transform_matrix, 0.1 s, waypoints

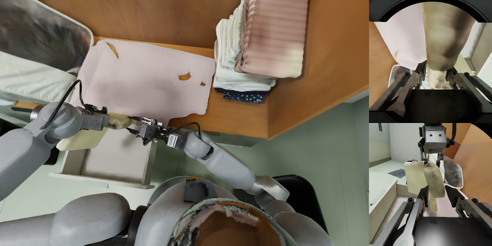R 312 304 559, 22 96 -15, 93 -16 33, 42. L 325 444 549, 34 18 -92, -94 8 -33, 38. Camera 111 51 1280, 30 4 -95, 13 -99 0
right matrix: -0.297 0.930 0.217 0.312 0.212 -0.157 0.965 0.304 0.931 0.333 -0.151 0.559; gripper: 0.042
left matrix: -0.009 -0.940 0.341 0.325 -0.980 0.076 0.182 0.444 -0.197 -0.332 -0.922 0.549; gripper: 0.038

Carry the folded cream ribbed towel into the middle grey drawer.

right matrix: -0.226 0.956 0.186 0.295 0.212 -0.138 0.967 0.309 0.951 0.258 -0.172 0.535; gripper: 0.000
left matrix: -0.011 -0.941 0.339 0.306 -0.980 0.077 0.183 0.449 -0.198 -0.330 -0.923 0.530; gripper: 0.000
